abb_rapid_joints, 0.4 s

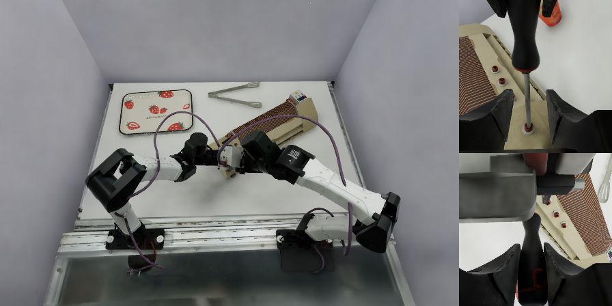R joints 54 68 66 -51 12 -43, 221 -104 215, 52 35 -78, 84 -6 53, 26. L joints -44 98 44 40 41 40, 264 -76 141, 8 -98 -18, -87 2 -50, 34. Camera -189 -6 958, 50 -3 -86, -1 -100 3
T_ROB_R: MoveAbsJ [53.9,67.6,66.2,-50.7,12.2,-43.0], vmax, fine, tool0;
T_ROB_R: g_MoveTo 25.6;
T_ROB_L: MoveAbsJ [-43.8,97.6,43.6,39.7,40.7,40.2], vmax, fine, tool0;
T_ROB_L: g_MoveTo 34.1;

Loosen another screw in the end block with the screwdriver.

T_ROB_R: MoveAbsJ [49.9,74.1,79.3,-57.7,10.9,16.0], vmax, fine, tool0;
T_ROB_R: g_MoveTo 0.0;
T_ROB_L: MoveAbsJ [-41.7,94.0,45.6,33.3,43.1,41.5], vmax, fine, tool0;
